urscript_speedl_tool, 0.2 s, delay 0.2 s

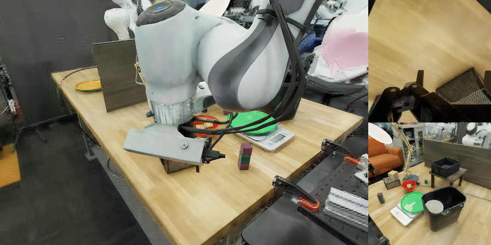R -13 347 405, 6 97 22, -95 -1 31, 79. Camera 434, -1 49 87, 100 2 0

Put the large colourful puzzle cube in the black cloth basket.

speedl(in_tool([-0.096, 0.087, -0.019, 0.12, -0.35, 0.27]), a=5)
rq_move(22)
